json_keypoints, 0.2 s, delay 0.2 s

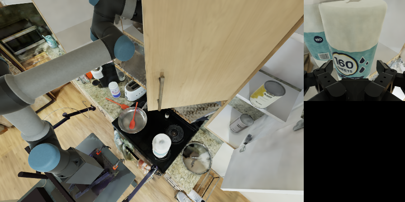R 724 -124 1107, 69 -56 -47, -64 -77 -1, 85. Camera 228 -460 1444, 40 34 -85, 64 -76 0
{"arm": {"points": [642.1, -56.9, 1162.5, 757.7, -83.5, 1107.0, 691.1, -164.5, 1106.2]}}

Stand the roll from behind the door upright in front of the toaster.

{"arm": {"points": [660.9, -68.3, 1161.3, 776.3, -94.8, 1105.3, 709.6, -175.9, 1104.6]}}
